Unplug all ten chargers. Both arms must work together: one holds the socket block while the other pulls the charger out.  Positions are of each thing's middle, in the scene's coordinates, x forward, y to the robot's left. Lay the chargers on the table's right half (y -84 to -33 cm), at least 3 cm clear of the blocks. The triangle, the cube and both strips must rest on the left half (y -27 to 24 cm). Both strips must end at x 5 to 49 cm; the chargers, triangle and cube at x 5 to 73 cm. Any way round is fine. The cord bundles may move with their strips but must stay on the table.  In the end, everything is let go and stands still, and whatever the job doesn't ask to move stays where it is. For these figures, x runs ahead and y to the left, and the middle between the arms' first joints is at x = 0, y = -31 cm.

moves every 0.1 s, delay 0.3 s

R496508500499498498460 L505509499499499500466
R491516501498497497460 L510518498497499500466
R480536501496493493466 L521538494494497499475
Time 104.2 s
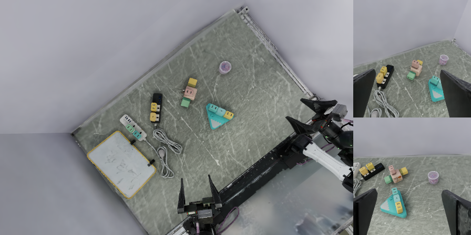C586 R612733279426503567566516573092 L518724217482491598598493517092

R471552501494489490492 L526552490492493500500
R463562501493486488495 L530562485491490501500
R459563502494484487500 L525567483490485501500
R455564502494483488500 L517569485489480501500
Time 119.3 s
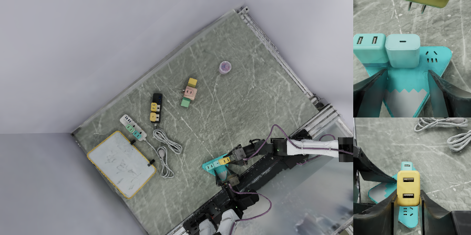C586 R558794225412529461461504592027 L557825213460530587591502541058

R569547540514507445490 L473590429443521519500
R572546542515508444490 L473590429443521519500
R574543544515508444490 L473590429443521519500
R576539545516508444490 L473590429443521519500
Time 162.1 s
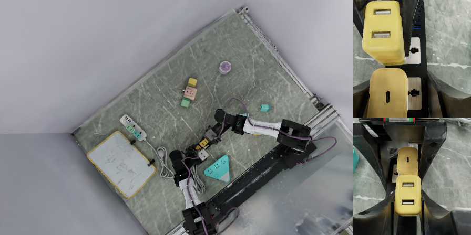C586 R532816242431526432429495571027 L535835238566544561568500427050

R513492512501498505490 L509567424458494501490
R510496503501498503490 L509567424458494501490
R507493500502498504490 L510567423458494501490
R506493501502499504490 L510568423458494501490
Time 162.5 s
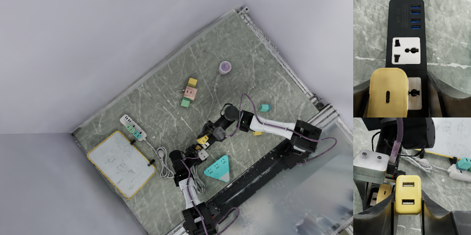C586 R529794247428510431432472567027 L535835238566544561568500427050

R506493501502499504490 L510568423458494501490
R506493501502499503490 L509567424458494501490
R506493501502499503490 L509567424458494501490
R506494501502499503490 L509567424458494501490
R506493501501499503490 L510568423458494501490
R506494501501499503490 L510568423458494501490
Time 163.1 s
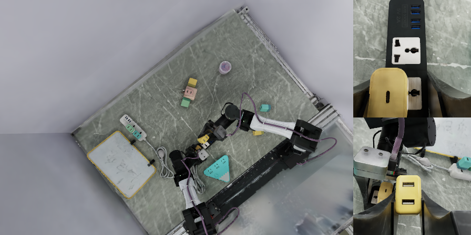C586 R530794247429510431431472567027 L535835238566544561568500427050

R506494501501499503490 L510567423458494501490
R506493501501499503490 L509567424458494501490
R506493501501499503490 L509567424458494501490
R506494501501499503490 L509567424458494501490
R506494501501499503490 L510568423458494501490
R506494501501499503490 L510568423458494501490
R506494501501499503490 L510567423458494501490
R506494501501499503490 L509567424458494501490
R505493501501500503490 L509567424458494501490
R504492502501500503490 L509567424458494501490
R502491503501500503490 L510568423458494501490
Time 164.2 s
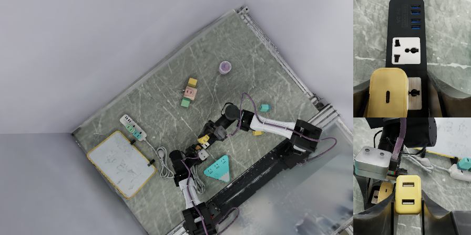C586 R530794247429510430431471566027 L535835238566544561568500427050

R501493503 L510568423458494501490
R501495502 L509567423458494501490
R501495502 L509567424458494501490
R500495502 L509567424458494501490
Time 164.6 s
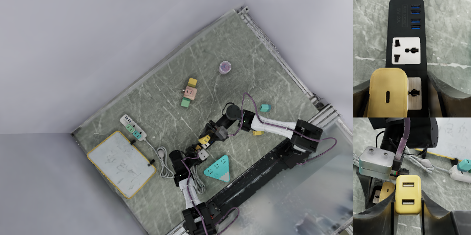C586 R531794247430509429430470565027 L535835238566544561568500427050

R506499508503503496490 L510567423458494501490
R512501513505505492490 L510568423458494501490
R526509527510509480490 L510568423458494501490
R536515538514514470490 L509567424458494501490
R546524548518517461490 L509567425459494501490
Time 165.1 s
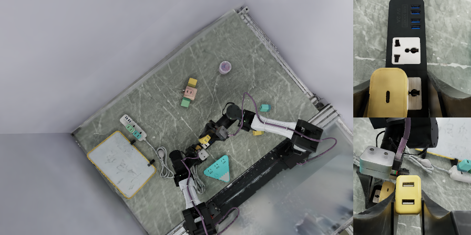C586 R532794247430510429430470565027 L535835238566544561568500427050

R556535551519519453490 L509567424458494501490
R566546552520519446490 L510567424458494501490
R574549552520520442490 L509567424458494501490
R579548551520519442490 L510568423458494501490
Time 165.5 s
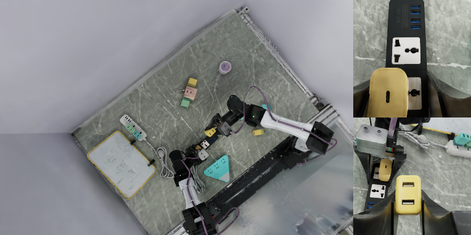C586 R538793258426531441433474570027 L535835238566544561568500427050

R580550550519519442490 L510567423458494501490
R581551550518519441490 L510567423458494501490
R581546551518519442490 L509567424458494501490
R575540548517518447490 L509567424458494501490
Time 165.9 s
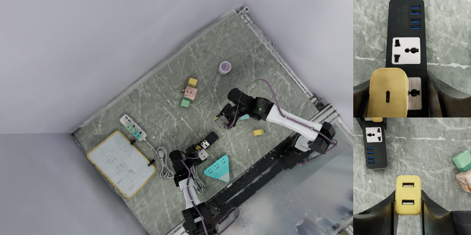C586 R553799273438570465440486579027 L535835238566544561568500427050

R570536544516516453490 L509567424458494501490
R555537531512513464490 L510568423458494501490
R542539520509509473490 L510568423458494501490
R528540510505506482490 L510568423458494501490
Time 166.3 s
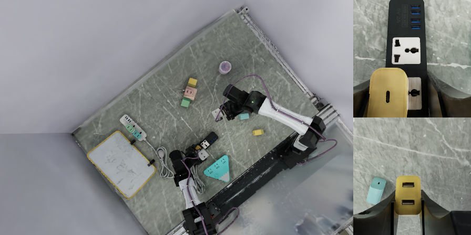C586 R569812288474596488450497587027 L535835238566544561568500427050

R521545504502504487490 L509567424458494501490
R513539504502503491490 L509567425459494501490
R510532504501503494490 L509567424458494501490
R508520504502503495490 L509567424458494501490
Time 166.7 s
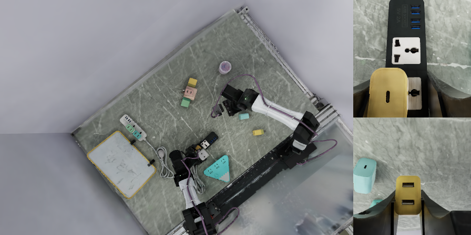C586 R579823294494600497456500590027 L535835238566544561568500427050

R508512503501502495490 L509567424458494501490
R509509502501502494522 L510568423458494501490
R511508500500502494522 L510568423458494501490
R512508499500502493519 L510568423458494501490
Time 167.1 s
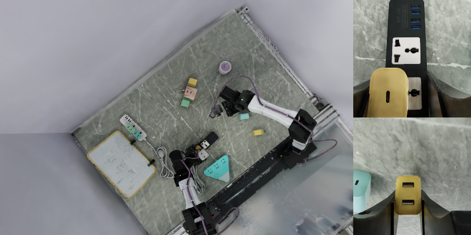C586 R579830294495600498457500590027 L535835238566544561568500427050

R512508499499502493500 L509567424458494501490
R513508499499502493500 L509567424458494501490
R513508498499502493500 L509567424458494501490
R513508499499502493500 L510568423458494501490
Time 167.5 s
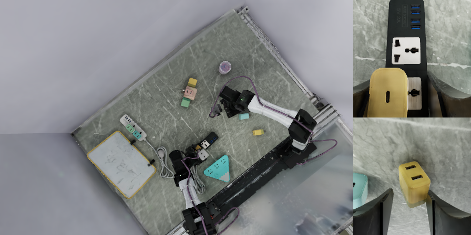C586 R578830295494600499457499590047 L535835238566544561568500427050

R513508499499502492500 L510568423458494501490
R514508499499502492500 L509567423458494501490
R514500499499502492500 L509567424458494501490
R514492498499502492500 L509567424458494501490
R512474497498502494500 L510567423458494501490
R509456496498502496500 L510568423458494501490
R502451486493499504521 L510567423458494501490
R497453475488497511521 L509567424458494501490
R489467458479493521515 L509567424458494501490
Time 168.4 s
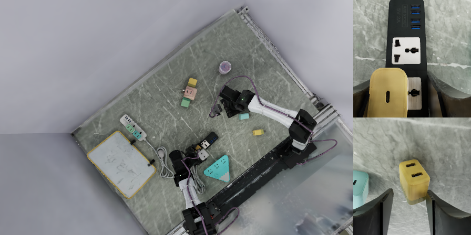C586 R579829295494600498457499590047 L535835238566544561568500427050

R479479448474490529500 L509567424458494501490
R473490441470487535500 L510567423458494501490
R465495440468486539500 L510567423458494501490
R457492442468486543500 L510568423458494501490
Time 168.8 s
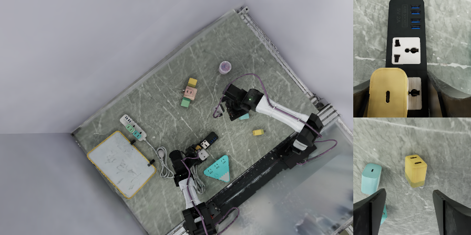C586 R574815290479597490455500589068 L535835238566544561568500427050

R452488443469486547500 L509567424458494501490
R450485444470486547500 L509567424458494501490
R449480445471487547500 L509567424458494501490
R447481448476489540500 L510567423458494501490
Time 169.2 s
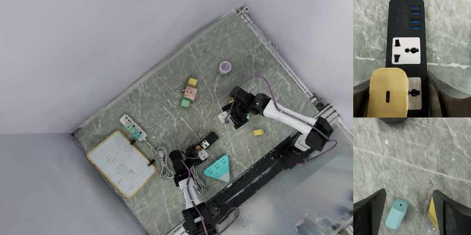C586 R568817273453578460445509583068 L535835238566544561568500427050

R448483448481490533500 L510568423458494501490
R455487458488492522500 L510568423458494501490
R464494470492495513500 L509567424458494501490
R478497485494498506500 L509567424458494501490
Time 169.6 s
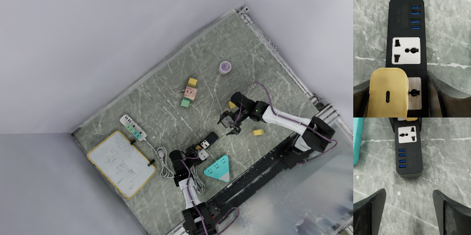C586 R558818260434547442437506577068 L535835238566544561568500427050

R489499492495499502500 L509567424458494501490
R497503494496499499500 L510568423458494501490
R500506494496499497500 L510568423458494501490
R502508493496499497500 L509568423458494501490
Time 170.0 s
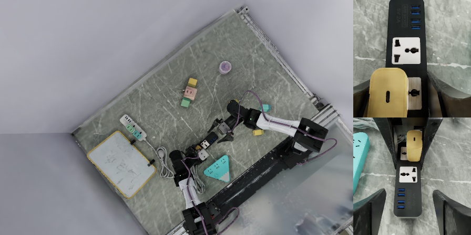C586 R546814250430529435431498573068 L535835238566544561568500427050

R502509493496499496500 L509567424458494501490
R502509493497498496500 L509567424458494501490
R502509493497498496500 L509567424458494501490
R502509493497498496500 L510568423458494501490
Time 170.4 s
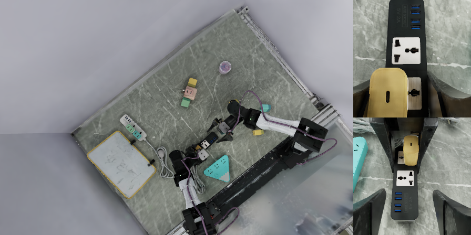C586 R545813251429527435432497573068 L535835238566544561568500427050

R502509493497498496500 L510568423458494501490
R502509493497498496500 L510568423458494501490
R502509494497498496500 L509567424458494501490
R502509494497498496500 L509567424458494501490
R502507495497499497500 L509567424458494501490
R502504496498499497500 L510568423458494501490
R501503496498499498500 L510568423458494501490
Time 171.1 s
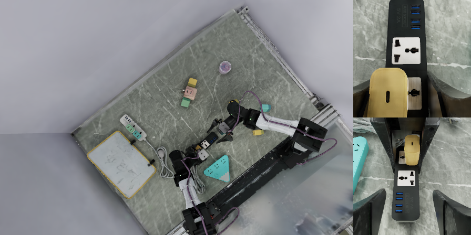C586 R545814250429527434432498573068 L535835238566544561568500427050

R501503497 L510567423458494501490
R501503497 L509567424458494501490
R501503497 L509567424458494501490
R501503497 L509567424458494501490
R501503497 L510568423458494501490
R501503497 L510568423458494501490
R501503497 L510567423458494501490
R501503497 L509567424458494501490
R501503497 L509567424458494501490
R499508495 L509567424458494501490
R497514492 L510567423458494501490
R491526488 L510568423458494501490
R487535486 L510568423458494501490
R486541487 L509567424458494501490
R486542491 L509567424458494501490
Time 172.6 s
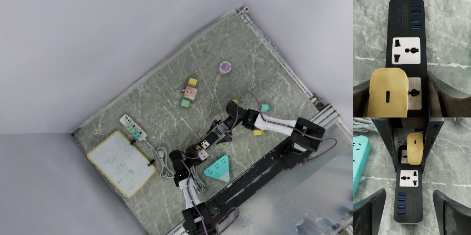C586 R545816248431527433431501572068 L535835238566544561568500427050

R487531497502504502500 L507549443469495501490
R488521501503504503500 L505531461479497500490
R491510503503504503468 L503515480489498500490
R494505504502504501468 L501500497498500499490
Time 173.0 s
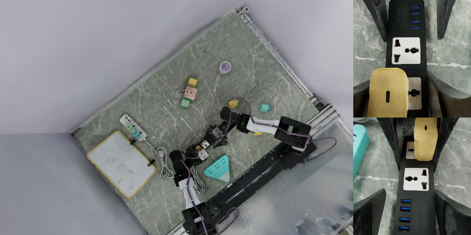C586 R543828243434527430428505569068 L535835238566544561568500427050

R496505504502504500477 L501501497
R499504501500502499486 L500503496496499500490
R499504501500502499486 L499503496496499500519
R499504501500502499486 L499503496496499500519
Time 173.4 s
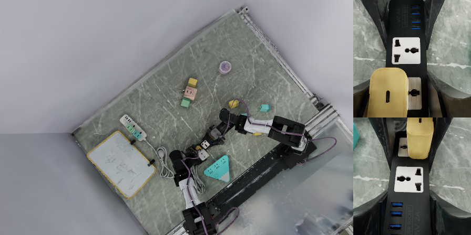C586 R540832243432526432429501571050 L535835238566544561568500427050

R499504501 L500503496496499500517
R499504501 L501503494496499499500
R499504501 L502503493496499499500
R500504501 L502503493496500499500
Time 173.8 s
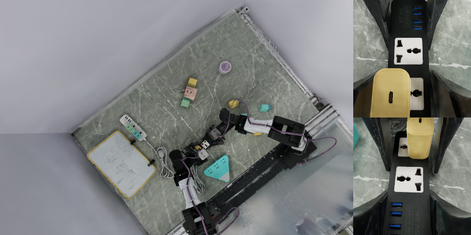C586 R540832243432526432430501571050 L535835239565544561568500427067

R500504501 L502503493496500499500
R520536498498505483490 L502503493497500499500
R540567496496508468490 L502503493497500499500
R549577494495509462490 L501499493497500498500
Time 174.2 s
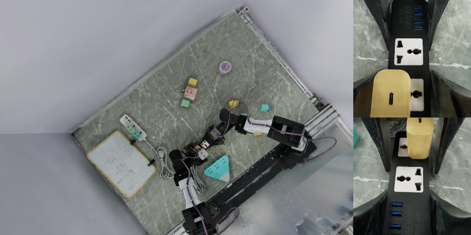C586 R540832243431526432430501571050 L534835239565544561569500427068

R557586492494509458490 L499496493498500498500
R565593492494510453490 L495487493500499496500
R574603490493511448490 L492478492501499495500
R574600490494511448490 L491470492503499494500
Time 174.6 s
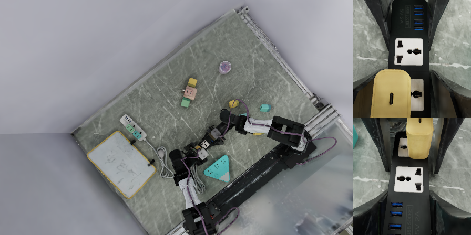C586 R540832243431526432430500571050 L534835239565545561569500427068

R573598490494511449490 L489462493505500493500
R573598490494511449490 L493463493506501493500
R573598490494511449490 L496469493505502494500
R573598490494511449490 L498477494505502496500
